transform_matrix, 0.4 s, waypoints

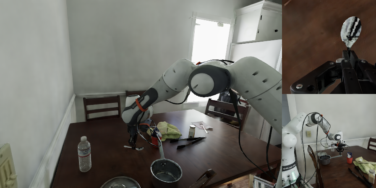R 693 -30 59, -2 -4 -100, -43 90 -2, 9. Camera 175 569 590, 60 -77 -22, -78 -62 3
matrix: -0.904 -0.426 -0.024 0.693 -0.425 0.904 -0.037 -0.030 0.038 -0.024 -0.999 0.059; gripper: 0.009

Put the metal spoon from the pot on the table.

matrix: -0.897 -0.442 -0.003 0.704 -0.442 0.897 0.000 -0.018 0.003 0.002 -1.000 0.020; gripper: 0.000
